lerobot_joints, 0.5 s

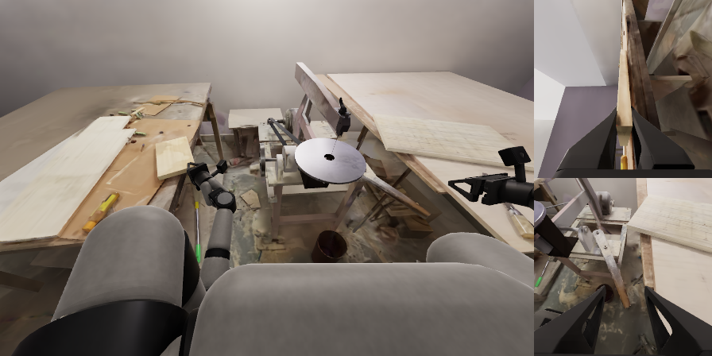R joints 33 48 69 -119 33 48 -57, 412 -532 -3, 82 16 -55, 19 -98 0, 59. L joints 14 4 -1 -108 -93 42 -7, 568 355 -79, 73 68 -4, -3 -3 -100, 17. Torso joints 484. Base. Camera 65 60 377, 69 -1 -72, -1 -100 0
{"right_j1.pos": 32.7, "right_j2.pos": 47.8, "right_j3.pos": 68.9, "right_j4.pos": -118.8, "right_j5.pos": 33.3, "right_j6.pos": 47.8, "right_j7.pos": -57.2, "right_grip.pos": 66, "left_j1.pos": 14.1, "left_j2.pos": 3.8, "left_j3.pos": -0.9, "left_j4.pos": -107.7, "left_j5.pos": -93.3, "left_j6.pos": 42.2, "left_j7.pos": -6.5, "left_grip.pos": 19, "t1.pos": 483.9, "forward.pos": 0.0, "left.pos": 0.0, "turn_left.pos": 0.0}

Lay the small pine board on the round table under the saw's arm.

{"right_j1.pos": 32.7, "right_j2.pos": 47.8, "right_j3.pos": 68.9, "right_j4.pos": -118.8, "right_j5.pos": 33.3, "right_j6.pos": 47.8, "right_j7.pos": -57.2, "right_grip.pos": 66, "left_j1.pos": 16.2, "left_j2.pos": 14.5, "left_j3.pos": -0.6, "left_j4.pos": -119.1, "left_j5.pos": -84.9, "left_j6.pos": 26.0, "left_j7.pos": -11.7, "left_grip.pos": 0, "t1.pos": 483.9, "forward.pos": 0.1, "left.pos": 0.0, "turn_left.pos": 0.0}
